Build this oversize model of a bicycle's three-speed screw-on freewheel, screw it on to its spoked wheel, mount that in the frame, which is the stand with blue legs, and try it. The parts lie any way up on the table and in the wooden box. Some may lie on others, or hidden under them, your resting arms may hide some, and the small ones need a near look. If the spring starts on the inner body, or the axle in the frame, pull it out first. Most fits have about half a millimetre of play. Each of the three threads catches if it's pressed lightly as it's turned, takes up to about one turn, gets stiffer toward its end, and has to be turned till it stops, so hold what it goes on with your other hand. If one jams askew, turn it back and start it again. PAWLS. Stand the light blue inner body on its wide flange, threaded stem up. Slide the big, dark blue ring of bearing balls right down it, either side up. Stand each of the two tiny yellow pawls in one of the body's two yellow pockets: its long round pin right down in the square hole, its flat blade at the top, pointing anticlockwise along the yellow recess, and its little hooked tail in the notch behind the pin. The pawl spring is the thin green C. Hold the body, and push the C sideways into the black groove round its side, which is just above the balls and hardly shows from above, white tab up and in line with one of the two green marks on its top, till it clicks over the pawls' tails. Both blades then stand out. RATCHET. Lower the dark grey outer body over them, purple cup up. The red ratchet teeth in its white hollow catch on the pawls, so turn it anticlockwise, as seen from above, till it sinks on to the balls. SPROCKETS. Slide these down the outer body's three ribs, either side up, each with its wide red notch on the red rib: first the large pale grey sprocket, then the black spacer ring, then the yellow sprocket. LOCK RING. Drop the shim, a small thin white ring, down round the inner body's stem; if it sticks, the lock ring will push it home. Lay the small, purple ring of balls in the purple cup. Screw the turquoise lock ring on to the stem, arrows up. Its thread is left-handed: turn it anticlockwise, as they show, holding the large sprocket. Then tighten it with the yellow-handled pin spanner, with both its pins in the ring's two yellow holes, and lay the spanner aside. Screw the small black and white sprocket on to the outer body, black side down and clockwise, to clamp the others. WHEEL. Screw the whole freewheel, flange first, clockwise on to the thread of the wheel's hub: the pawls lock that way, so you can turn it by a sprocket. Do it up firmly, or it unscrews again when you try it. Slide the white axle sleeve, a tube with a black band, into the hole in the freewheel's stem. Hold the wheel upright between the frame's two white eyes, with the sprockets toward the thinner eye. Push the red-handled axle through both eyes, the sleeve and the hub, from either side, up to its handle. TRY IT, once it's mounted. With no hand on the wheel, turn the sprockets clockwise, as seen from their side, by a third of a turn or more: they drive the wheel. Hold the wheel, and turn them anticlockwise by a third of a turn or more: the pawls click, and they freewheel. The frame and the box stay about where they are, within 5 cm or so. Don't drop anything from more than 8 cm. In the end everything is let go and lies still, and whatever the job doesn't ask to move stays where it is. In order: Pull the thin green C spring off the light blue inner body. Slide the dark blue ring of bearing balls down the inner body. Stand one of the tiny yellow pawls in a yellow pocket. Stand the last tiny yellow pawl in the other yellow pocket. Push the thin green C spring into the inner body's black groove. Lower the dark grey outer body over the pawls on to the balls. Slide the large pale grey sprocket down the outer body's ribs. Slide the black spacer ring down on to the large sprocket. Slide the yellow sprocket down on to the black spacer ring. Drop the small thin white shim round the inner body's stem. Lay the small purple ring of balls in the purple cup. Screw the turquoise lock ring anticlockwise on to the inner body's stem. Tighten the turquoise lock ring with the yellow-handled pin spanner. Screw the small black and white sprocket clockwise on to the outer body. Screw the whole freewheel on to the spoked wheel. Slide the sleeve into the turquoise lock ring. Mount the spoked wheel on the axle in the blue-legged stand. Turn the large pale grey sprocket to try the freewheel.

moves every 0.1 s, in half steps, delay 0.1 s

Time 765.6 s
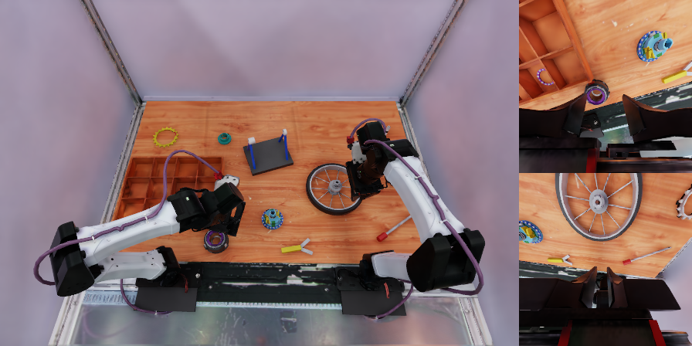C559 R570699346495597522599502515021 L470710331515589543595498469076

R502498509 L454516467477496513500
R502498509 L464520472483500511500
R499498508 L471526475486502511500
R499498508 L469532476489502511500
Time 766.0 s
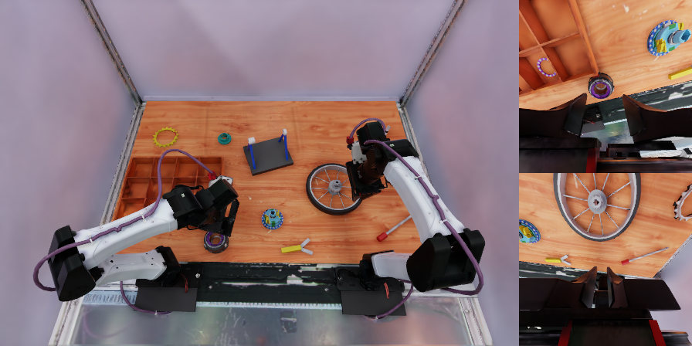C559 R571699346496597522599501517021 L466711329513592537596498473076

R499500506 L469534476489500511500
L473534481490500510500
L478530484490500507500
L480526487492500506500
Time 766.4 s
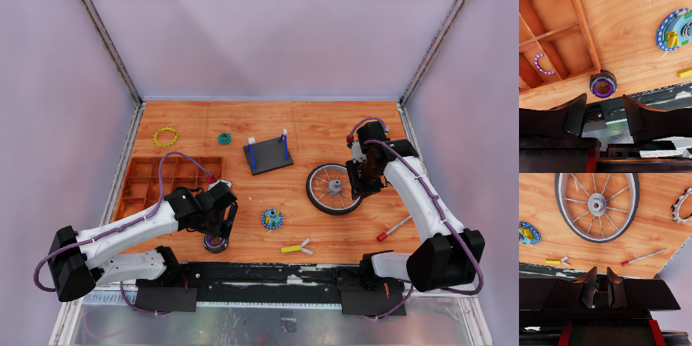C559 R571699347496597523599501517021 L464714327510593534596500472076

L483520488492500506500
L483516488494500505500
L483514488495500506500
L483514488495500506500
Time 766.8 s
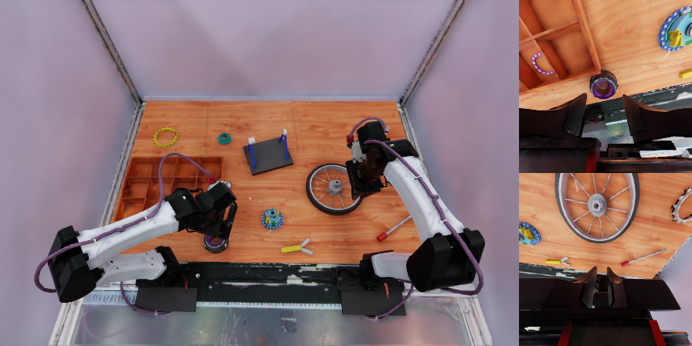C559 R571699347496597524599501517021 L463715327510594534596499473076

L483512488495500506500
L484510489495500506500
L488506491495500504500
L490504493
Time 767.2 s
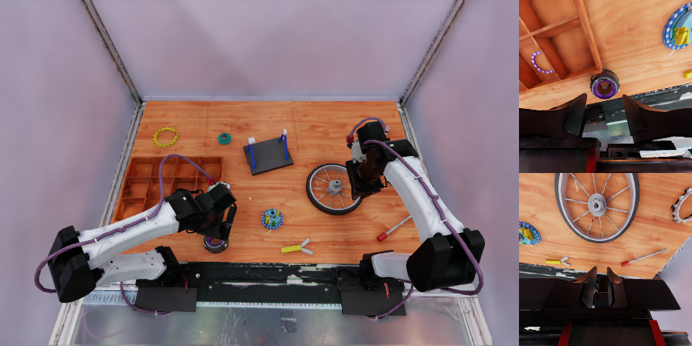C559 R571699347496597523599501517021 L463717326509594533596500473076

L491504492
L492502493
L496500495
hold
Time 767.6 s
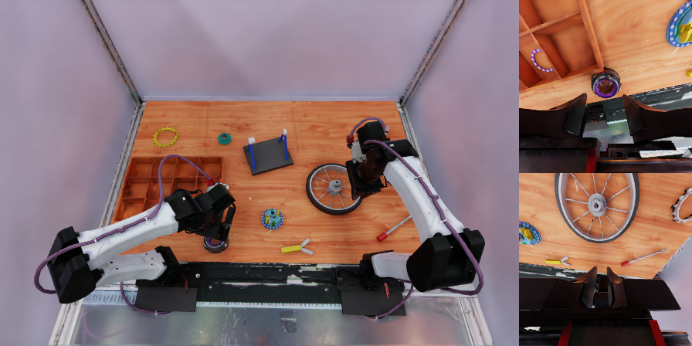C559 R571699347496597523599501517021 L461717326508595532596500473076

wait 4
L506504501
L509508498503502500500
L509510498
L510514500
